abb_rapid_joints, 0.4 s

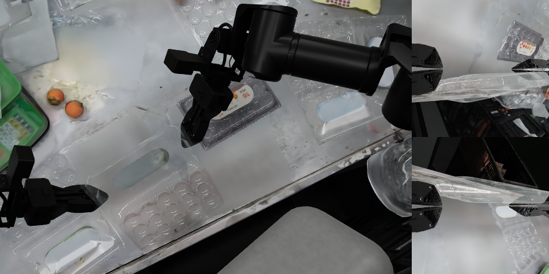R joints -66 -31 79 -82 -43 38 70, 371 7 143, -46 64 -62, 86 15 -49, 0. L joints 79 112 45 -96 67 11 -58, 333 223 140, -22 -75 -62, -86 -15 49, 0. Camera 201 32 1025, 18 -8 -98, -40 -92 0
T_ROB_R: MoveAbsJ [-65.7,-31.3,79.4,-81.9,-42.7,37.8,69.6], vmax, fine, tool0;
T_ROB_R: g_MoveTo 0.0;
T_ROB_L: MoveAbsJ [79.0,111.8,45.5,-96.5,67.3,11.2,-58.1], vmax, fine, tool0;
T_ROB_L: g_MoveTo 0.0;

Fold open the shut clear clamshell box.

T_ROB_R: MoveAbsJ [-65.5,-29.8,80.3,-79.7,-39.1,34.7,68.0], vmax, fine, tool0;
T_ROB_L: MoveAbsJ [80.5,113.9,45.6,-94.5,65.0,8.5,-55.3], vmax, fine, tool0;
